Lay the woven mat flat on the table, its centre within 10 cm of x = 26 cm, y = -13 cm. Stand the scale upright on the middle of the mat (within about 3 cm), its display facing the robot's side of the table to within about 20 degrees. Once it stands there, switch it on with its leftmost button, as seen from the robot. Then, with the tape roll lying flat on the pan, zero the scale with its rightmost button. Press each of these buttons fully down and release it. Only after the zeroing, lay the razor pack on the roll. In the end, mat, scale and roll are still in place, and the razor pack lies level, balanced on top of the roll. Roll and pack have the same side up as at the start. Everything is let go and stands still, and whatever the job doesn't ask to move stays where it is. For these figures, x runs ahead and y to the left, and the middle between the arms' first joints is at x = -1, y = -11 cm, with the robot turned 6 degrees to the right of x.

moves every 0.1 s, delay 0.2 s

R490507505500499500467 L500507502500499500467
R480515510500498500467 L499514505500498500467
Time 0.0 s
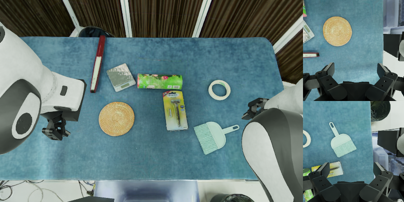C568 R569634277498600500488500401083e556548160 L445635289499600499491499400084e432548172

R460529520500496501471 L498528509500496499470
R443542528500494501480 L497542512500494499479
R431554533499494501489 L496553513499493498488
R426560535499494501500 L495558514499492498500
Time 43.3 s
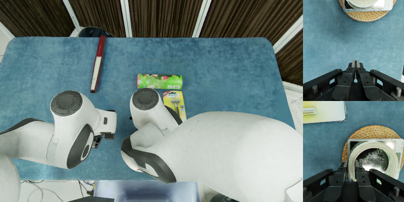C568 R499697293500600499502499400012e544549231 L454685288499600500500500400002e438540208

R501499498
R500499498
R500499498
hold
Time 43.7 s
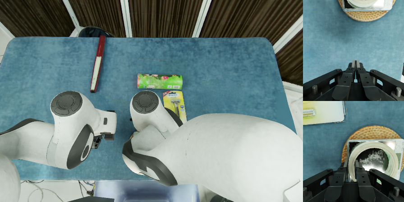C568 R499697293500600501501501400012e544549231 L454685288499600500500500400002e438540208

hold
hold
hold
hold
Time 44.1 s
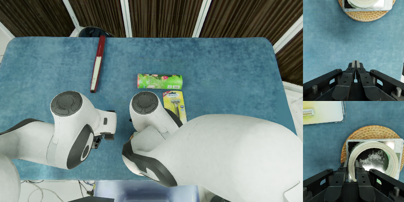C568 R499697293500600500501500400012e544549230 L454685288499600500500500400002e438540208

hold
R501499501500500500526
R501499501500500500526
R501499501500500500526
R501499501500500500517
R501491501500500500508
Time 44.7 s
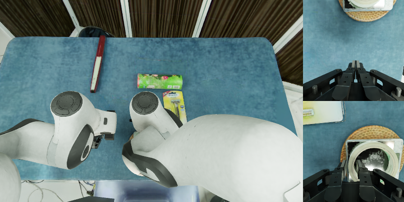C568 R499697293501600501501500400034e544549230 L454685288499600500500500400002e438540208

R501483501
R501474500
R501468498
R501474496
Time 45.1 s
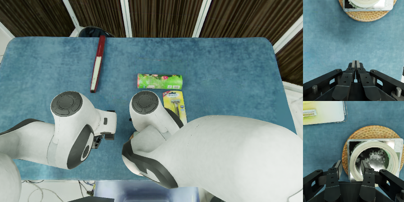C568 R499694294501600502501502400038e545548228 L454685288499600500500500400002e438540208

R500483495
R501493494497498501500
R501499494496498501500
R500501495496498501500
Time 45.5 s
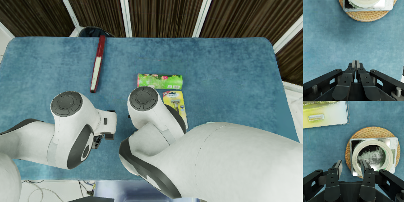C568 R499688294501600503500503400038e546546223 L454685288499600500500500400002e438540208

R500501496497498501500
R499501498
hold
hold
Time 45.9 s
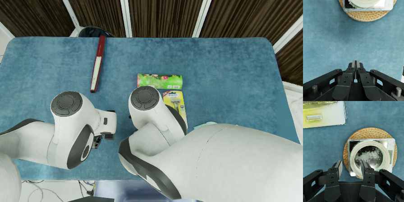C568 R499688293501600501501501400038e546545223 L454685288499600500500500400002e438540208

hold
hold
hold
R502491495500500500462
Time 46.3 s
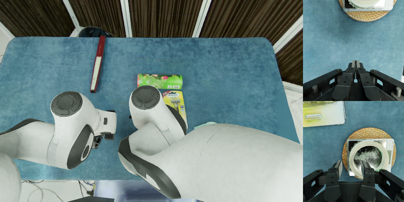C568 R499688292500600500502500400038e546545222 L454685288499600500500500400002e438540208

R505483488499500500462
R516482465499499500465
R527483444499499499475
R535497430500498499484
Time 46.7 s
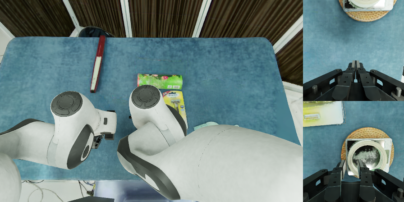C568 R499686290500600498502498400016e547544219 L454685288499600500500500400002e438540208

R538509424500498498493
R531522442
R520531463503499500500
R509531483504499501500
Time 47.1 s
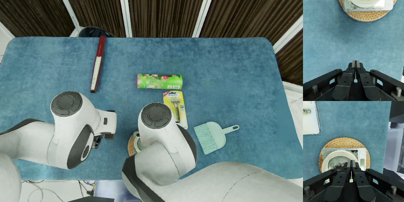C568 R508688271502600494503494400001e549541209 L454685288499600500500500400002e438540208

R501529495504500501499
R497525501503500501499
R496521504
R496516504502502501499
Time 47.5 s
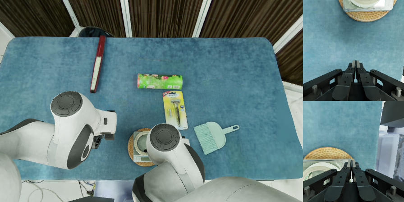C568 R512695265502600496505495400001e549542209 L454685288499600500500500400002e438540208

R497510505503502501499
R496506506503502501499
R496504507503502501499
R497503507503502501499
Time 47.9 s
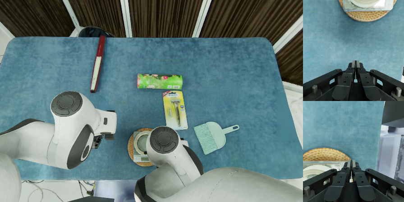C568 R512698265502600495505495400001e548543214 L454685288499600500500500400002e438540208

R497503507503502501499
R498504505
R498504503
R499503501
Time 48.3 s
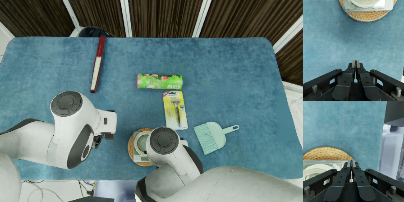C568 R511698266501600497504497400001e548543215 L454685288499600500500500400002e438540208

hold
hold
R498498501
R498498500
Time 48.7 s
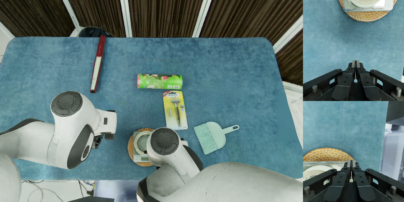C568 R511699266501600498503498400001e548543216 L454685288499600500500500400002e438540208

hold
hold
hold
hold
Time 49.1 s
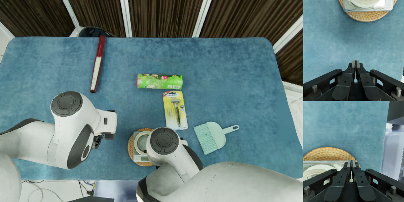C568 R511699267501600498504498400001e548543216 L454685288499600500500500400002e438540208

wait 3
R502504498
R502508497
R502509497
R501509497
